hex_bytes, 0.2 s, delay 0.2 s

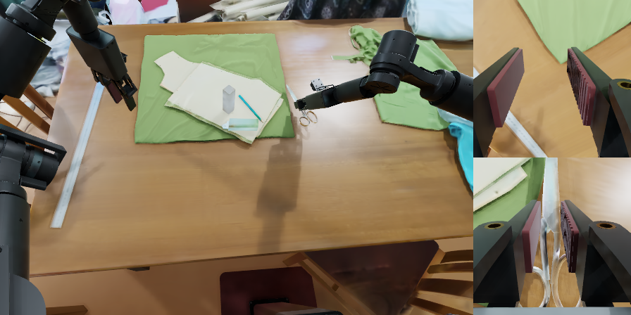R 233 705 542, -17 85 50, 93 -3 38, 17. L -279 613 466, -1 100 1, 87 2 -49, 38. Camera 755, 3 90 44, 100 -4 0

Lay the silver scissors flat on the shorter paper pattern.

9536D58A38DA8296E1F92800800800800800800884
